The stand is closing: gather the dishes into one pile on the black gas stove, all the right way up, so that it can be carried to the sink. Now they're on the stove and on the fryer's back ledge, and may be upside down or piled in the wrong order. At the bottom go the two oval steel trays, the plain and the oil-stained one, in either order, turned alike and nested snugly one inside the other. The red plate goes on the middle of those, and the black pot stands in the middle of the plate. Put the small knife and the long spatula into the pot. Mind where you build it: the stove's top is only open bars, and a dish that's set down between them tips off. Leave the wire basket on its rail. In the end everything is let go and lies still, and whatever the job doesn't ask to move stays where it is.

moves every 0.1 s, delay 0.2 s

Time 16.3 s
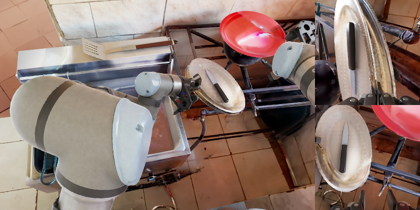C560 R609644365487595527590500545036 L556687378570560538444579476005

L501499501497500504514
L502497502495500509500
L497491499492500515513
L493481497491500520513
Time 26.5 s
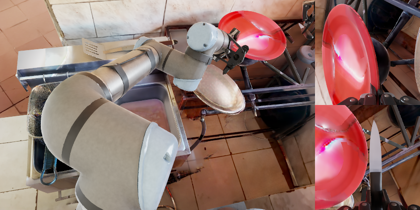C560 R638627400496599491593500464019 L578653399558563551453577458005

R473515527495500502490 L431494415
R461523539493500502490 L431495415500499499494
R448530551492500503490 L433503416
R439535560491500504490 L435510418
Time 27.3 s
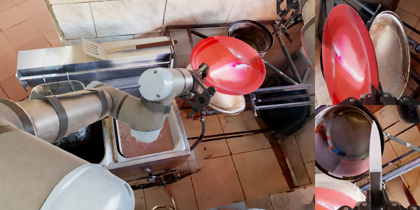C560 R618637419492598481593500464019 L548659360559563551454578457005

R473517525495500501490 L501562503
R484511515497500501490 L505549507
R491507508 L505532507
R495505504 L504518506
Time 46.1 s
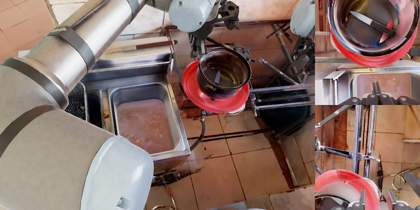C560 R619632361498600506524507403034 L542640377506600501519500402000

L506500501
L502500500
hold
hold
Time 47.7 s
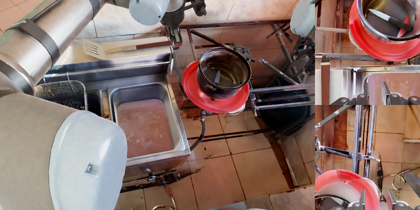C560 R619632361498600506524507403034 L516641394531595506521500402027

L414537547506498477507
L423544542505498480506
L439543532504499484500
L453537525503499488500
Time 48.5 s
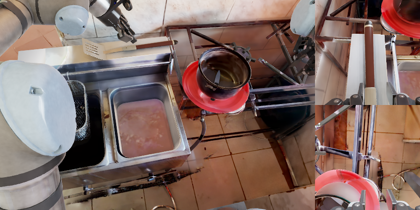C560 R619632361498600506524507403034 L486655410555582514524500403037

L497503501
L498502500
hold
hold
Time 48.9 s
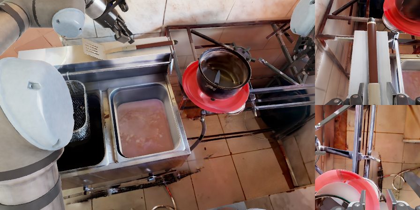C560 R619632361498600506524507403034 L485656411556582514524500403037

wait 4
L506507501
L511515502
L518525504
L524533504
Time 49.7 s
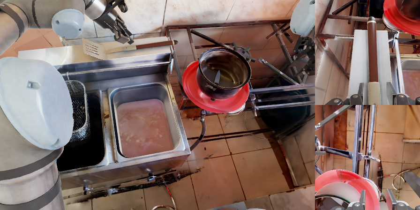C560 R619632361498600506524507403034 L485657411556582514524500403037

L523532504
L520528504
L516522503
L512517502
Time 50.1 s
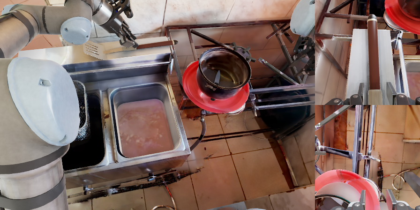C560 R619632361498600506524507403034 L490664412556582514524500403037

L508511502
L505506501
L503503501500501500463
L502500501500501500463
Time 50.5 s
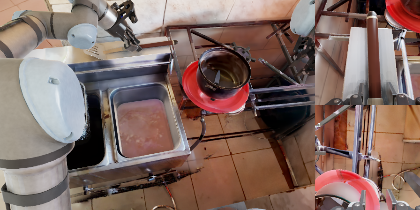C560 R619632361498600506524507403034 L493669412556582514524500403037

L502500501500501500463
hold
L501499500500500500478
L501499500500500500481
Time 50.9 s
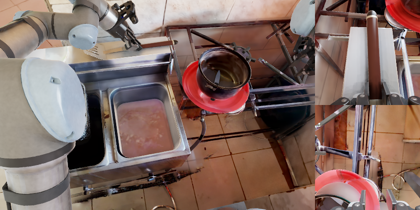C560 R619632361498600506524507403034 L493669413556582513523500403019

L500499500500500500481
L500499500500500500481
hold
L500489500
L500479500
L501458497
L502439494500500501490
L510432474500501505490
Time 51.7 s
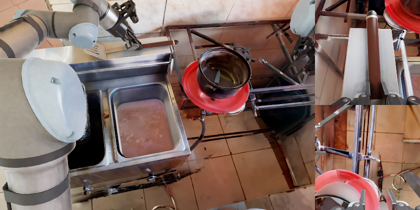C560 R619632361498600506524507403034 L493665412556582513523499403019

L517430455499501509490
L525437434498502514490
L531446419497502517490
L537454411496503519490
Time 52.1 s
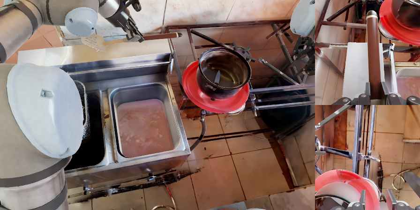C560 R619632361498600506524507403034 L497649404551585512522500403019

L541460407496503520490
L555469418495502522490
L568478429495502524490
L582490454495501525490
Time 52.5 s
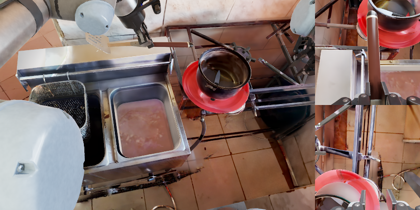C560 R619632361498600506524507403034 L506640385539592508520500402019

L592499476496501525490
L591508493496501523490
L587513503497500521490
L571513506497500516490
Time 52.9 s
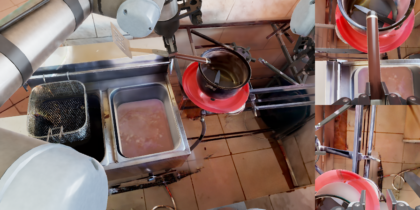C560 R619632361498600506524507403034 L528638375517599502519499402019

L556511506498500513490
L537508504499500508490
L522506502499500505490
L512504501
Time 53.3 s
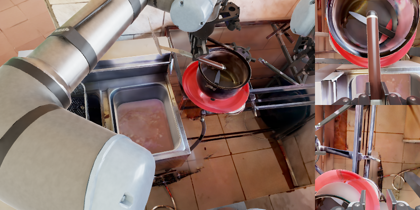C560 R619632361498600506524507403034 L542640377506600501519499402019

L505502501
L502502501
hold
hold
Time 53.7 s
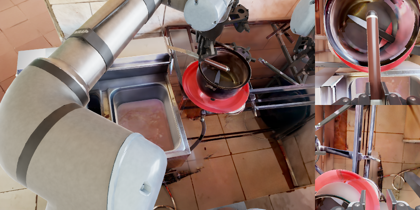C560 R619632361498600506524507403034 L545641377504600500519499402019

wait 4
L505507501
L510514501
L520529503499500499490
L528541505
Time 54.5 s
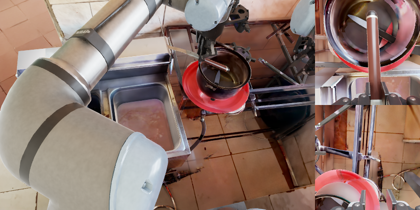C560 R619632361498600506524507403034 L546643377504600500519499402019

L533547506
L536551507498500498490
L531545505
L526538504
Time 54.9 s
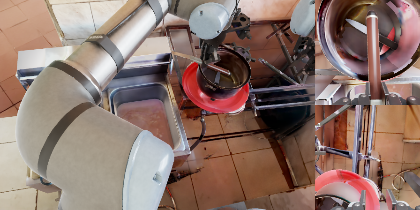C560 R619632361498600506524507403034 L553653379504600499519498402019

L519529503
L514522502
L509514501500500500514
L506508501500500500512
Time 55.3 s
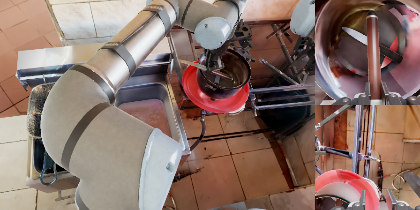C560 R619632361498600506524507403034 L558661380505600498519497402019

L504504500500500500512
L502502500500500500512
L501501500500500500507
hold
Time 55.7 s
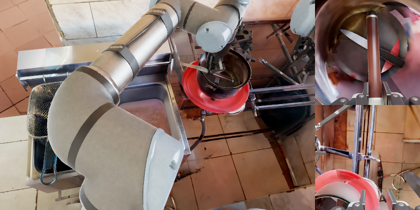C560 R619632361498600506524507403034 L559663380505600498519497402031

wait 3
L499490500500500499500
L498481500500500498500
L496464500501500496500
L494446500501500494500
L487428502502500490500
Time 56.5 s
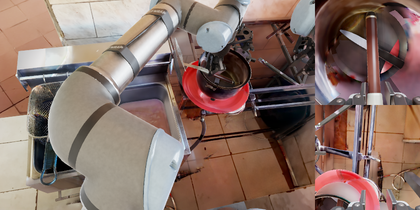C560 R619632361498600506524507403034 L559660380506600498519496402031

L482416504503500488500
L473411508503499485500
L466410511503499484500
L464417513503499484500
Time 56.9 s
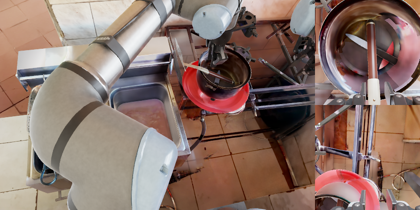C560 R619632361498600506524507403034 L557644380514599499519497402031

L464425513503500485500
L469440511502500488500
L475453509502500490500
L483469505501500493500
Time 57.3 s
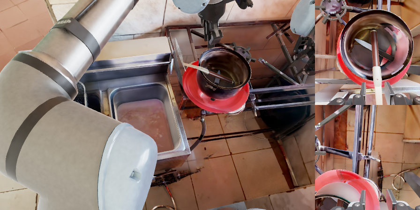C560 R619632361498600506524507403034 L548624384528596502519497402031

L489480503501500496500
L493489501
L496493500
L497496500
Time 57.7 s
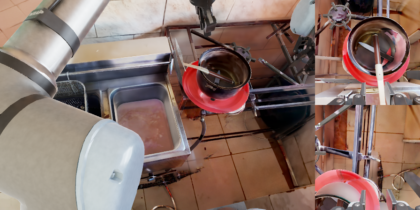C560 R619632361498600506524507403034 L545619385532595503519497402031

L498497499
L498498499
L499498499
hold
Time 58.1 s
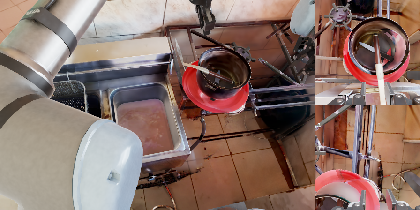C560 R619632361498600506524507403034 L544618385532595503519497402031

hold
hold
hold
hold
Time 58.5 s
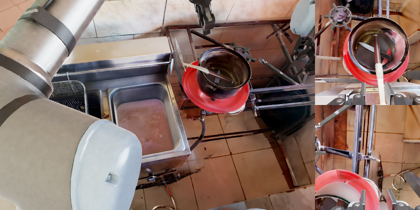C560 R619632361498600506524507403034 L544617385532595503519497402031

hold
hold
hold
hold
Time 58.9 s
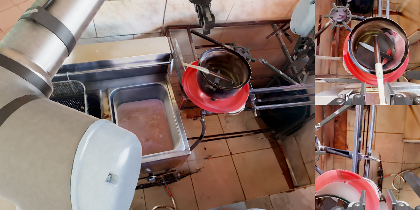C560 R619632361498600506524507403034 L544617385532595503519497402031

hold
hold
hold
hold
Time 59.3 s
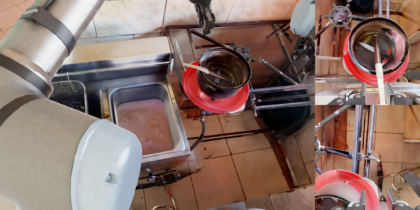C560 R619632361498600506524507403034 L544617385532595503519497402031

hold
hold
hold
hold
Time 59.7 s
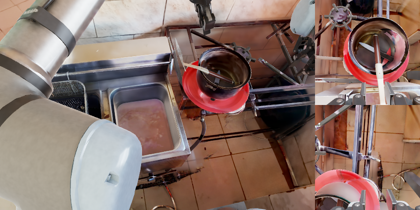C560 R619632361498600506524507403034 L544617385532595503519497402031

done
